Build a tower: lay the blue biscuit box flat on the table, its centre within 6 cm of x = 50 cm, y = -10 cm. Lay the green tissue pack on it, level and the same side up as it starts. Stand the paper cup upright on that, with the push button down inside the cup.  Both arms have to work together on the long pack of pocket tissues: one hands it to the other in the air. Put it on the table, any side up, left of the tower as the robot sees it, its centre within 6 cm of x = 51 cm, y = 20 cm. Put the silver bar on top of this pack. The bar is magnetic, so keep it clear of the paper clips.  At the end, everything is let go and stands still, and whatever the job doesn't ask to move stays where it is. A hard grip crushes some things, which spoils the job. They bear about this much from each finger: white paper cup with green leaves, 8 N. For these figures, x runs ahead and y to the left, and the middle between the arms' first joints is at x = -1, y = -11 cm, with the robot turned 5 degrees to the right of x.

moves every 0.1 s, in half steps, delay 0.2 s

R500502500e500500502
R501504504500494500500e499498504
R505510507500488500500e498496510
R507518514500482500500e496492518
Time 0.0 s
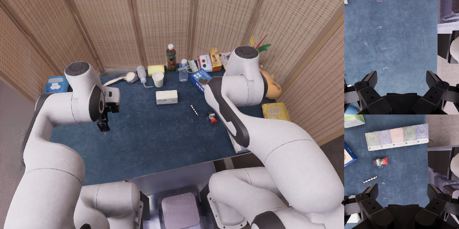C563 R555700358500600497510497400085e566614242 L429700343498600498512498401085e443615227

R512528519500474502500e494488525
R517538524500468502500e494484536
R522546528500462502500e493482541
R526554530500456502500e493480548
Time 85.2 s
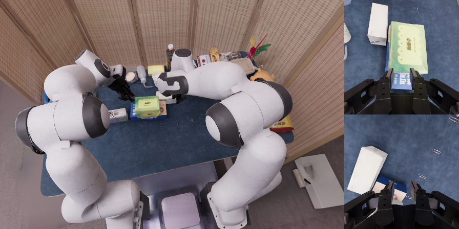C563 R504743396491599492558499419033e548615310 L446736399549587490510483402029e432619304

R592508482489444502512 L521504587501496531500
R592510482489444502500 L519504590502494529540
R594510482489444502500 L518502592502494529540
R596512483490444500500 L518502594502494529540
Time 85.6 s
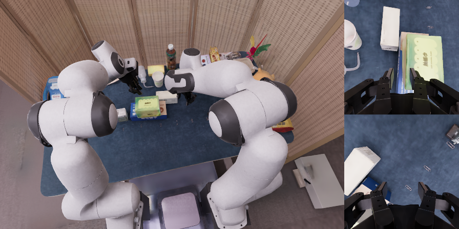C563 R514745395492599487578498438054e550615311 L455736409537592492512487402033e436621309

R598514485488444499500 L519502597503494531540
R598514485488442497500 L519500599503494531535
R600516486488442497500 L516500600503492531527
R599518488490442498500 L514500602505492532519
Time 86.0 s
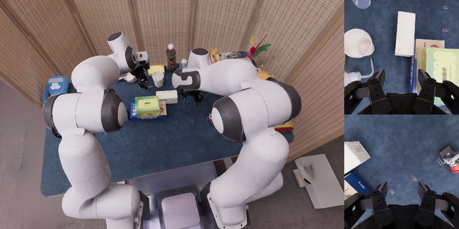C563 R524747394493598483592499461054e552615312 L463737421526596494514490402066e441627315

R599518488490442498500 L512500603505492532510
R597518487490444498500 L507498598503492531500
R591514486489450495500 L501496588502492529500
R581510486489458495500 L493494578500494527500
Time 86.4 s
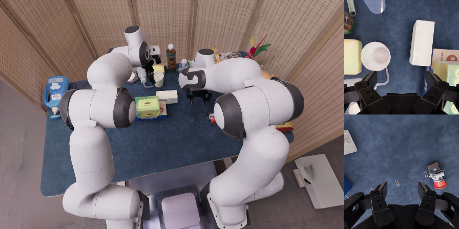C563 R534750394497598480599500488054e554616313 L472738433515599498517496401085e446634322

R573508486491462496500 L483498566501494523500
R569508487491466496500 L477502556501494521500
R564506488491470496500 L471504547500492518500
R560506487491474496500 L468502540500492518500
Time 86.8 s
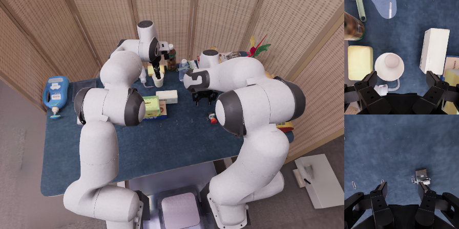C563 R541752393501598478600501508054e556617315 L477739441508600499517498401085e451641328

R556504488491478496500 L466496533500492516500
R554502488493480494500 L463496529501494515500
R552502487493482494500 L462498522499494514500
R552502487493482494500 L459500519499494512500
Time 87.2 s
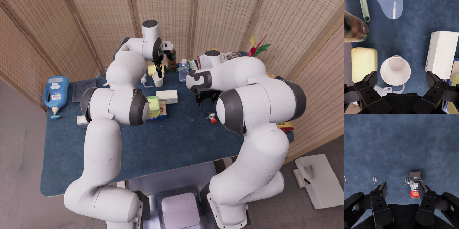C563 R545753393503597478598501518054e556617315 L479742444506600500518499402085e453646331

R552502487493484494500 L457502517499494512500
R548502488493488494500 L458496515499494512500
R541500489493492494500 L458490515501494513500
R538500488493496494500 L458486515501494513500
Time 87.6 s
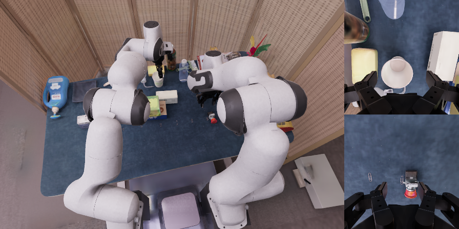C563 R547754393504597477597502525054e557617316 L479744445505600499518498402085e453648332

R535498489493496494500 L458482513501494513500
R535498489493496494500 L460482514501494513500
R535498489493496494500 L460484514502494511500
R531498491495498495500 L465486511500494508500
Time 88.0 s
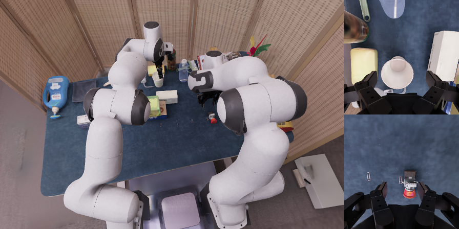C563 R548754393505597477597501526054e557617316 L478744445504600499518499402085e453648332

R522498495 L476490507499496506500
R509498498 L489496502
hold
R496498501 L502504500
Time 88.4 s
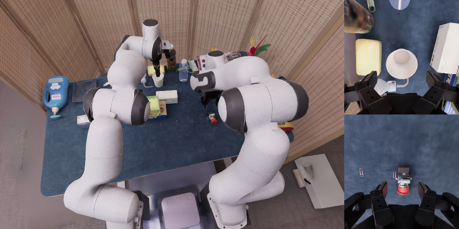C563 R552754392507597475596500527054e558617316 L473742446499600500520500402085e453648332

R496498501 L502504498
R496498501
R496498501
R496498501
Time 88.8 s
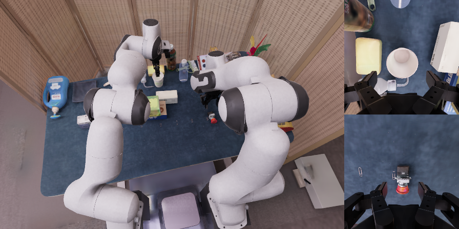C563 R553754392507596475596500527054e558617316 L473742447499600499521499402085e453649332

R496498501
R498498502
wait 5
L500524498
L503548497
L503568497
L502582498
L502566500
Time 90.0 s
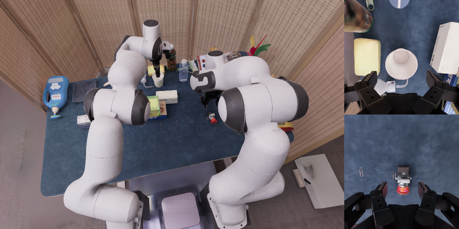C563 R552754392507597475596500527054e558617316 L474745446500600498520498402085e453650333

L502558502
L501548504
L501542504
L501534504
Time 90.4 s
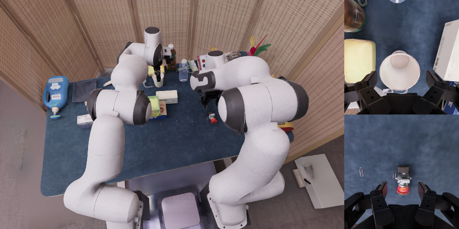C563 R552754392507597475596500527054e558617316 L474755445499600498520498402085e454654335

L501530504
L501528504
L501526504
L501528504
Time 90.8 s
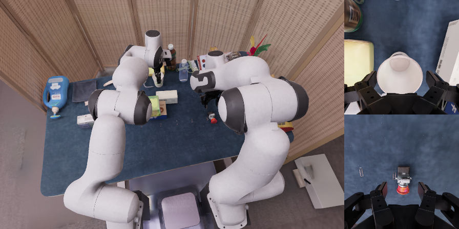C563 R552754392507597475596500527054e558617316 L474759445499600498520498402085e454656336

L501528504
L499528504
L499522504
L499516504
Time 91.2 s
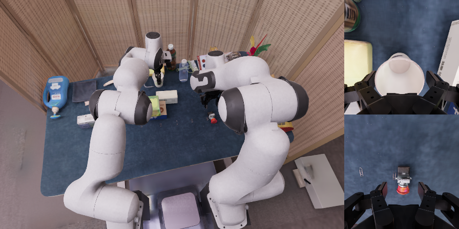C563 R552754392507597475596500527054e558617316 L474761445499600498520498402085e454657336

L501512504
L501508504
L502508502
L500506500
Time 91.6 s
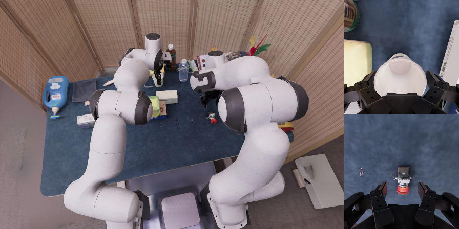C563 R552754392507597475596500527054e558617316 L474763446500600499520499402085e454657336

hold
hold
hold
hold
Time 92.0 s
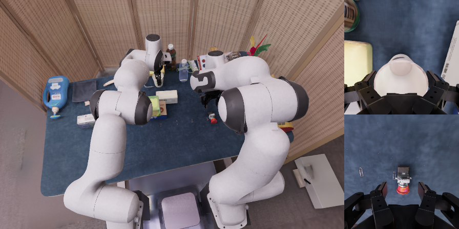C563 R552754392507597475596500527054e558617316 L474764446500600499520499402085e454658336

hold
L500498500500500500481
L500498500500500500481
L500498500500500500485
L500498500500500500494
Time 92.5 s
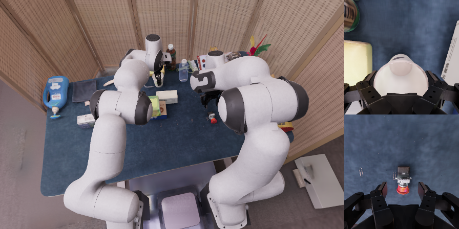C563 R552754392507597475596500527054e558617316 L474764446500600499520499402072e454658336

hold
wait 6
L500470498
L500442498
L496400481
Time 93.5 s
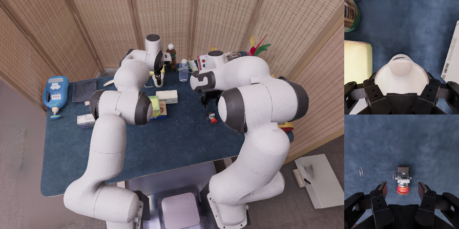C563 R552754392507597475596500527054e558617316 L474763446500600500520500402066e454656336

L492368461
L483360422
L476364390
L471396373
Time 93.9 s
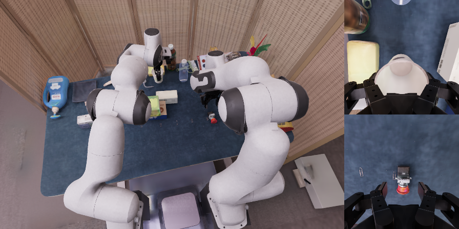C563 R552754392507597475596500527054e558617316 L474748446500600502520502402066e453648332

L469424366493500503500
L468446368
L474468396
L475470402
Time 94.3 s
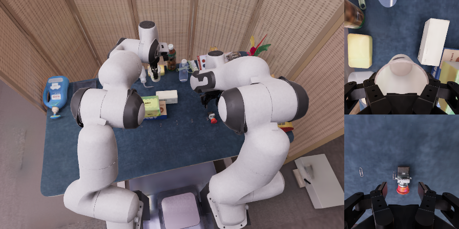C563 R552754392507597475596500527054e558617316 L471733432501600500521500402066e450633321

L474468406
L473462402
L478466417
L476462415
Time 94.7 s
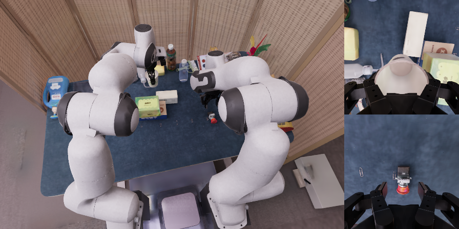C563 R552754392507597475596500527054e558617316 L469729420501600499521498402066e448623310

L475460410
L473460404
L477468421
L475480421
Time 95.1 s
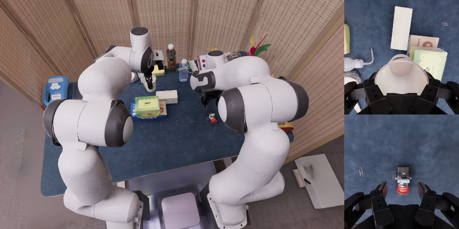C563 R552754392507597475596500527054e558617316 L466724409501600498521498402066e446617300

L475494421
L479504438
L481518449
L482528461
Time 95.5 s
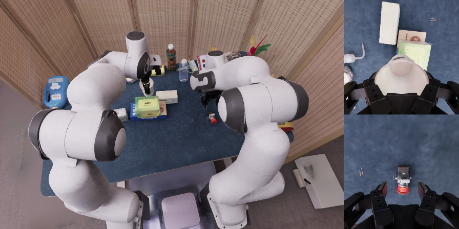C563 R552754392507597475596500527054e558617316 L464721398500600498521498402066e444612292

L485524474
L487528483
L488526489
L490526492
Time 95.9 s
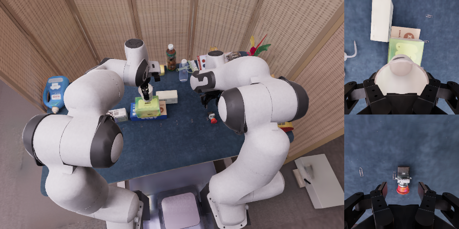C563 R552754392507597475596500527054e558617316 L463725394500600499521499402066e444611289

L489520495
L490520498
L491520502
L491522502
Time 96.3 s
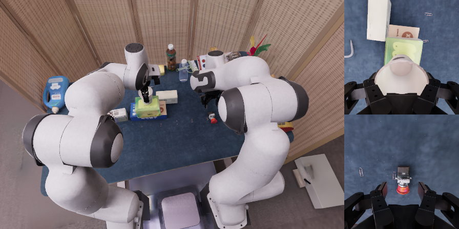C563 R552754392507597475596500527054e558617316 L463728392501600499521499402066e444611289

L491526504
L491528504
L492524506
L492518506
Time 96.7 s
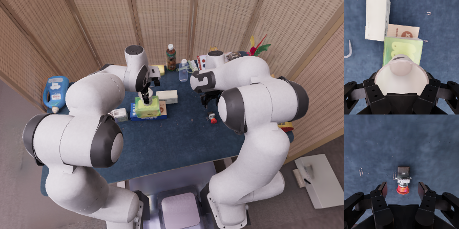C563 R552754392507597475596500527054e558617316 L463730392501600499521499402066e444611289

L492512506
L492508506
L492508506
L492508506
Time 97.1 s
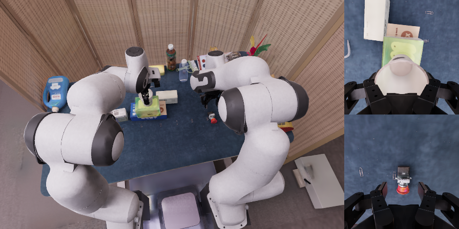C563 R552754392507597475596500527054e558617316 L463732392500600499521499402066e444612290

L492508506
L495506505
L497504505
L499500504
L501498504
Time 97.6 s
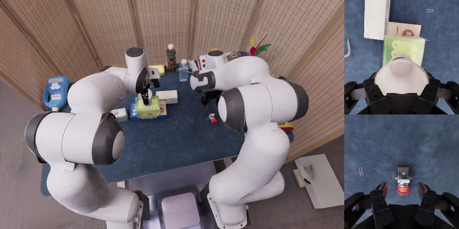C563 R552754392507597475596500527054e558617316 L462733392500600499521499402066e444612290

L501496504
L502496502
hold
hold
hold
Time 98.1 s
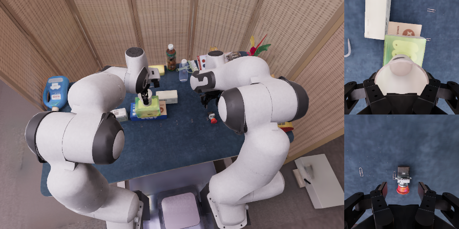C563 R552754392507597475596500527054e558617316 L462733393500600500521500402066e444612291

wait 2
R500512500 L500500498500500500519
R502526500 L500500498500500500519
R502544502 L500500498500500500516
R503560507502502500500 L500500498500500500507
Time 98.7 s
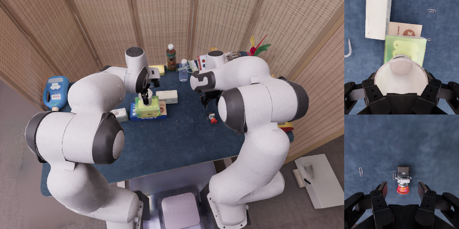C563 R552754391507596474596500527054e557617316 L462733393500600500521500402078e444612291

R504568511
R503568513
R501560513 L500480498
R499554514 L500460498
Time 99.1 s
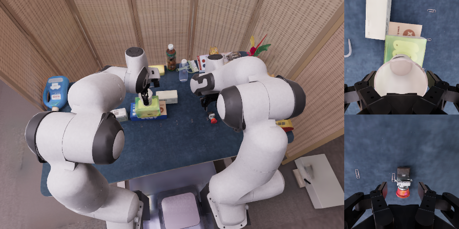C563 R553761390507596474596500527054e557619319 L462733393500600500521500402084e444612291

R498546516 L500444498
R498540516 L499436496
R498534516 L499438494
R498530518 L500448492
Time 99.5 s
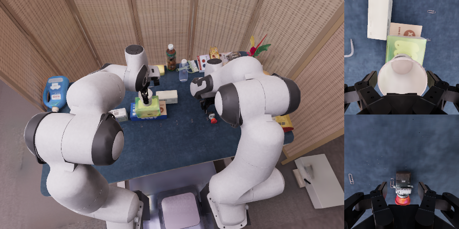C563 R553766390508596474596500527054e557621323 L462728394500600500520500402084e444611289

R498528518 L498458491
R498526518 L498466489
R498526518 L498470491
R498526518 L500472492
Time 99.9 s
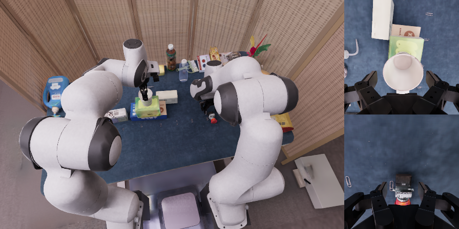C563 R553768390508596474596500527054e556622324 L462722394500600500520500402084e443610286

R498526518 L500472492
R498524518 L500472492
R498520518 L500478492
R498518520 L500482492
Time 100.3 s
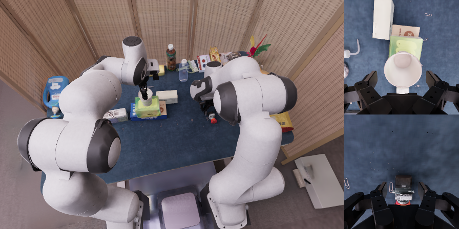C563 R553770390508596474596500527054e556623325 L462719394500600500520500402084e443610285

R498516520 L498488489
R498516520 L498490489
R498516520 L498490489
R498514516 L500490490
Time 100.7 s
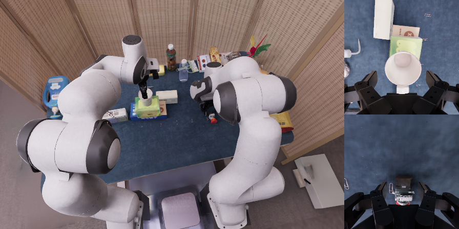C563 R553771390508596474596500527054e556624326 L462718394500600500520500402084e443610285

R497510512 L500490492
R498506508 L499494494
L499496496
L501500496
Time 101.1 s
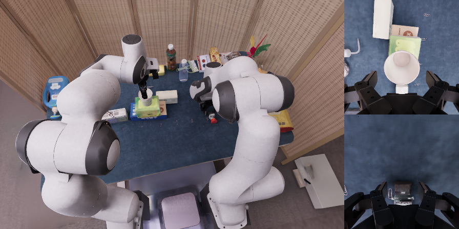C563 R553773392508597475596499526054e556625327 L462717393500600500521500402084e442610284

R498496498 L500504498
R499496496 L500504498
R497496495 L500504498
R497496495
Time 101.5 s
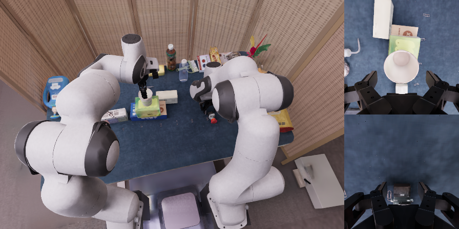C563 R553773393507597475597499526054e556625328 L462717393500600500521500402084e442610284

R497496495
R497496495
R499496496
R501496496
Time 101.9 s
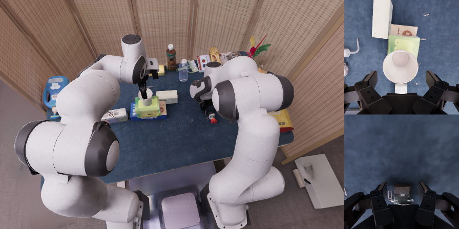C563 R553773393507597475597500526054e556625328 L462717393500600499521499402084e442610284

R501496496
R501496496
R501496496
R501498496
R501498496
R501500496
hold
